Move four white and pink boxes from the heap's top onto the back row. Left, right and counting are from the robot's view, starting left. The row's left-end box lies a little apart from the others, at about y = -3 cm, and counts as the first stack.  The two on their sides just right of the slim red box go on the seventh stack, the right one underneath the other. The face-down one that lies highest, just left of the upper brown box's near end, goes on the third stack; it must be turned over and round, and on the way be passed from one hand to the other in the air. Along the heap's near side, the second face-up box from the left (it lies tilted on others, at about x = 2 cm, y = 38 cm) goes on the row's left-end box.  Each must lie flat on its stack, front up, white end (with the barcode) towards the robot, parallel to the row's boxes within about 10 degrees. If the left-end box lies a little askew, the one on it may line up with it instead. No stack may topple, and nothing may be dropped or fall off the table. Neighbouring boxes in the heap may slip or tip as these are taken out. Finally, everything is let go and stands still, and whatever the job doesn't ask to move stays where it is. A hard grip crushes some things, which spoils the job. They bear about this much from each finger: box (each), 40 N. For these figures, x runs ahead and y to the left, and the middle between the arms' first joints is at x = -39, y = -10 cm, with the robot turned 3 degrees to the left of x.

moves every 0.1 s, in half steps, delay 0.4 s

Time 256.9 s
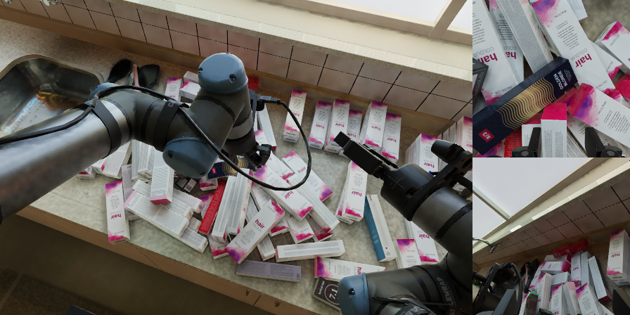C560 R555622332457531585574566513087 L507665337517599502596484477044

hold
L501512502
L503524503
L505534502500498500500
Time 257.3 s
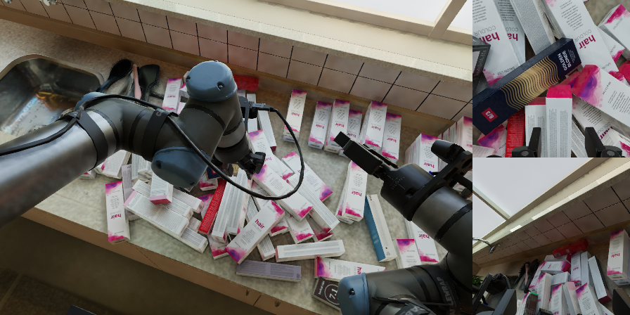C560 R555622332457531585574566513087 L505666334518598500596482476044

L504534500
L506534498
L506534498
L506524498
L504518499
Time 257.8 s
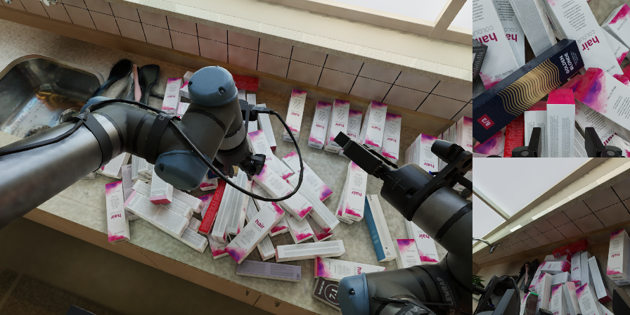C560 R555622332457531585574566513087 L505670335518598500596482477044

L502514499
L501514497
L501510497
L501506497500500500460
